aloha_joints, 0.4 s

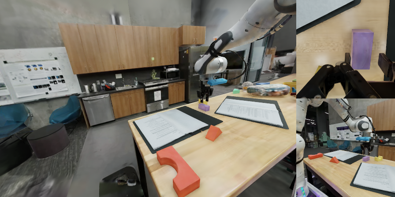R joints -10 14 -16 -114 5 130 -15, 541 -262 72, 0 0 -100, 24 97 0, 47. Camera 152 499 369, 81 -51 -30, -56 -82 -10
[-0.181, 0.250, -0.285, -1.991, 0.083, 2.262, -0.266, 0.56]

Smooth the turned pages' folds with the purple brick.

[-0.192, 0.295, -0.272, -2.003, 0.100, 2.310, -0.276, 0.75]
